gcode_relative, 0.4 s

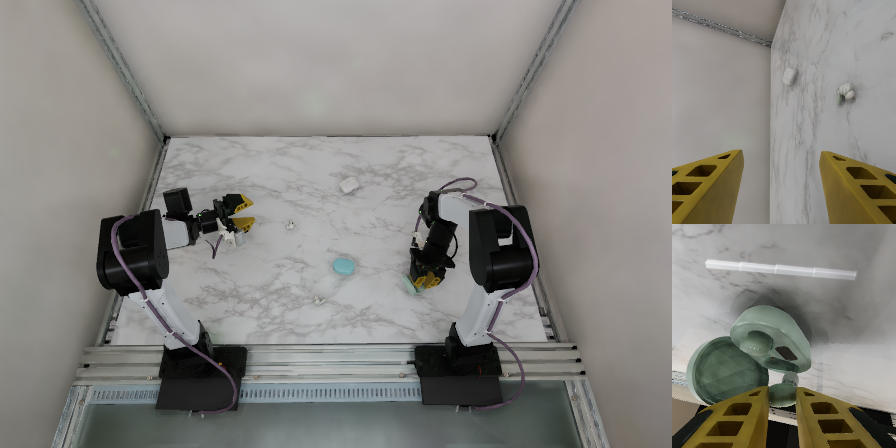R 186 -239 43, -48 18 -86, -1 -98 -20, 19. L 376 217 105, 42 -88 -21, -36 6 -93, 52. Camera -167 -6 951, 51 -1 -86, -1 -100 1

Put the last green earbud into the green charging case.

T1 G91 G1 X-0.1 Y-0.3 Z-0.3 A0.0 B0.1 C0.3 S14.6
T2 G91 G1 X0.0 Y0.0 Z0.0 A0.0 B0.0 C0.0 S51.3
